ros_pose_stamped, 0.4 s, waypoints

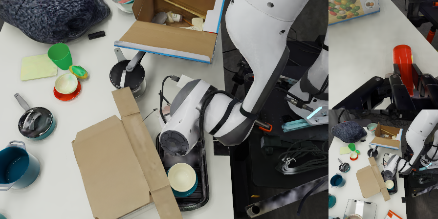R 362 46 43, -25 -70 -67, -90 42 -10, 22. Camera 438 498 854, 6 -46 -89, -100 -7 -3
pose: {position: {x: 0.3625, y: 0.0461, z: 0.0428}, orientation: {x: 0.475, y: -0.781, z: 0.255, w: 0.315}}
gripper: {position: 0.0225}

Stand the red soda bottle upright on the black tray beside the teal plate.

pose: {position: {x: 0.3995, y: 0.1138, z: 0.1037}, orientation: {x: 0.345, y: -0.898, z: 0.244, w: 0.119}}
gripper: {position: 0.0000}
